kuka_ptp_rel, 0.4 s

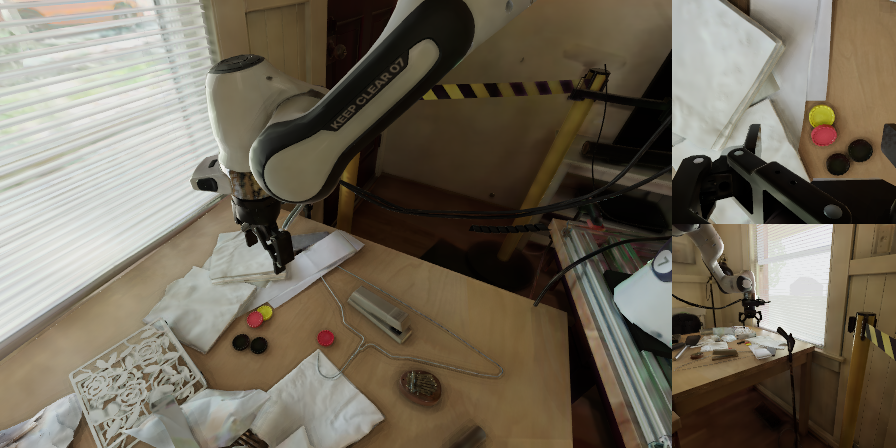R joints 9 45 -2 -90 -2 136 -48, 696 88 127, 1 -3 -100, -85 53 -3, 88. Camera 471 481 580, 18 -75 -64, -97 -26 4

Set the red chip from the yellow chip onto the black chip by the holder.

PTP_REL {A1 1.98, A2 7.55, A3 0.69, A4 4.40, A5 0.18, A6 2.91, A7 -3.08}
